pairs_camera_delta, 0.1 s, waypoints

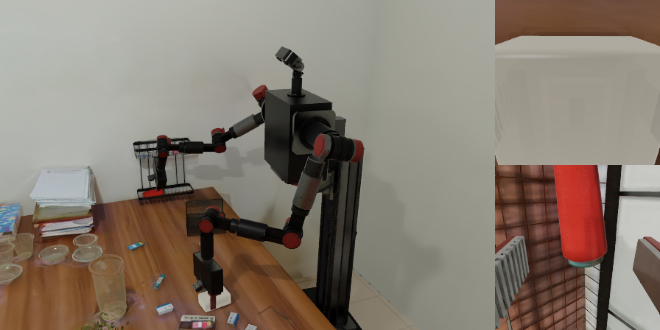R -471 100 2277, -26 53 81, -25 -85 47, 55. L -135 468 1509, -1 94 35, -51 -30 80, 61. Base. Head -6 51. Camera 978, 0 -94 -34

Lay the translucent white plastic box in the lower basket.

R: position x=+38 y=-36 z=-71 rotation rx=-4.6 ry=-0.3 rz=+0.9 grip=-1 | L: position x=+0 y=+0 z=+0 rotation rx=-0.1 ry=+0.3 rz=+0.2 grip=-41 | base forward=+0 left=+0 turn_left=+0.0 | head pan=+0.0 tilt=-0.1
